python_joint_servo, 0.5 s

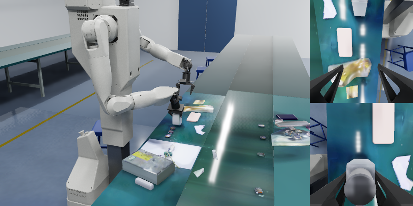R joints -9 -6 53 89 42 -46 60, 361 205 68, 2 41 -91, 100 0 2, 54. L joints -27 63 3 -108 -13 10 70, 354 431 166, 0 -26 -97, -100 -1 0, 89. Torso joints -192. Base. Camera 863 -1684 875, -31 89 -34, 94 33 0
right.servo_j([-0.165, -0.108, 0.932, 1.547, 0.738, -0.799, 1.045])
right.gripper.move(0.054)
left.servo_j([-0.473, 1.099, 0.049, -1.880, -0.233, 0.183, 1.224])
left.gripper.move(0.089)
torso.move(-0.192)
base.move(0.000, 0.000, 0.000)

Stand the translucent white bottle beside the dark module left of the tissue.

right.servo_j([-0.112, -0.073, 0.877, 1.535, 0.813, -0.756, 1.080])
right.gripper.move(0.073)
left.gripper.move(0.090)
